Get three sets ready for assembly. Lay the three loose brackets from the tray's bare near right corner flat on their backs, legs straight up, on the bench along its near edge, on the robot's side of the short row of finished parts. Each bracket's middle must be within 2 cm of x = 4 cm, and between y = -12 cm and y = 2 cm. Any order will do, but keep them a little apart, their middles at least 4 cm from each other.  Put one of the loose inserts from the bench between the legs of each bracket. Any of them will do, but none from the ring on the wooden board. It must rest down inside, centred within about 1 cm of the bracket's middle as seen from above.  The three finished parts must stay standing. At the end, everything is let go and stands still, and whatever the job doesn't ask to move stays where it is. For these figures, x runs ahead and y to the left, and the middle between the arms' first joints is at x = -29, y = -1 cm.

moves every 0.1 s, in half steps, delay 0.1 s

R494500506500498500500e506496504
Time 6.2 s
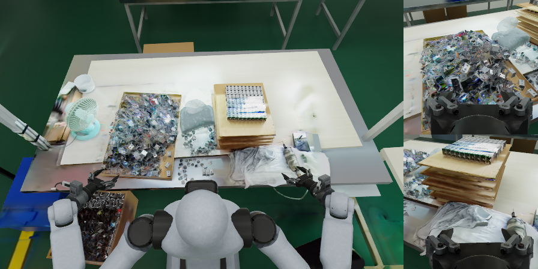C559 R608775363468559574591499541090e608743224 L385771360529557577594500465090e393743218

R477498521502488500500e525484519
R450496542504476502500e550468538
R427498557506468504500e569456561
R405502564506460506500e578446584
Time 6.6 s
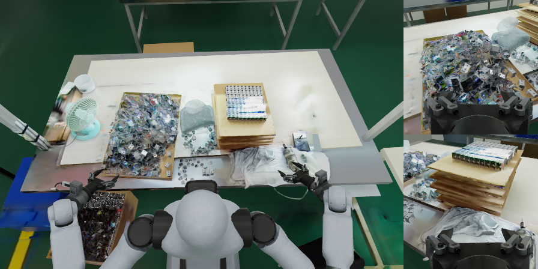C559 R598774371456556571584498554090e616738232 L385771360529557577594500465090e393743218

R383508567506456508500e583442606
R363514566505454514500e580442628
R347520555503452518500e571446645
R344528545501456522500e557456659
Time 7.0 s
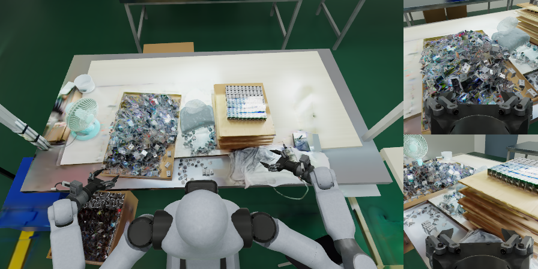C559 R570774384430546554562502578090e631728256 L385771360529557577594500465090e393743218

R340530535499460524500e541468664
R345534521497464526500e523480661
R355534509497470526500e507492652
R374534502495476522500e496502634
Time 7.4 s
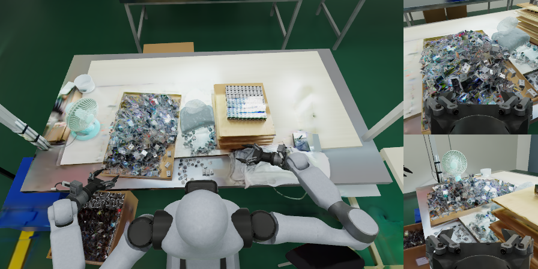C559 R538779390411531534538511592090e637723287 L385771360529557577594500465090e393743218

R396530497493480520500e489506612
R424522497495486514500e486508583
R456516498498494508500e490506548
R484508499e495502518
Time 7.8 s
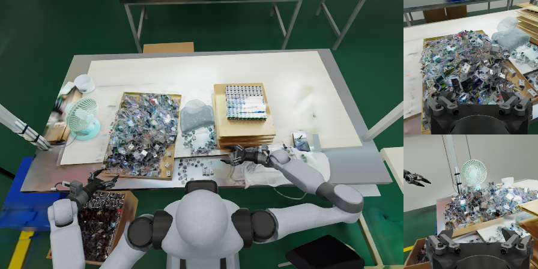C559 R522783389405521523527517595090e636724305 L385771360529557577594500465090e393743218

R498504500
hold
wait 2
L508500508e494502506
L529500531502506496500e479504519
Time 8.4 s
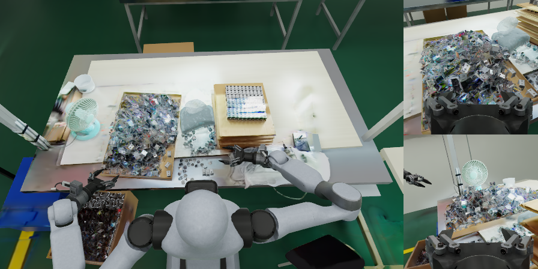C559 R521783389405521523527517595090e635724306 L385772361528557577594500465090e391743220

L561500561506512490500e456506540
L590500584507516488500e439508561
L620504594505520486500e428506581
L648506597503524486500e419498602
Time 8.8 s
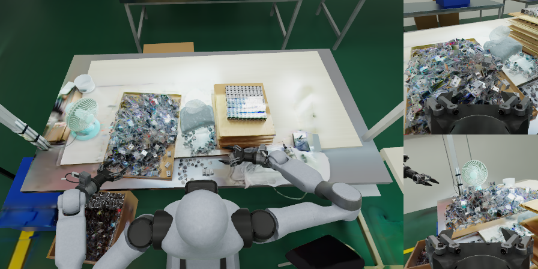C559 R521783389405521523527517595090e635724306 L401771376540551576590495456090e381744231

L662514587499524488500e419488618
L671524572492524490500e420474633
L668538550486524495500e430458641
L653556527480520505500e441440645
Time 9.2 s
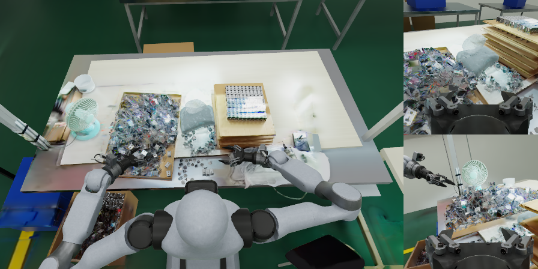C559 R521783389405521523527517595090e635724306 L433776392554550567582486444090e366738255

L628572506477516513500e456424642
L597586484475512521500e472412635
L555596470473506529500e488404624
L520596461474504535500e501404608
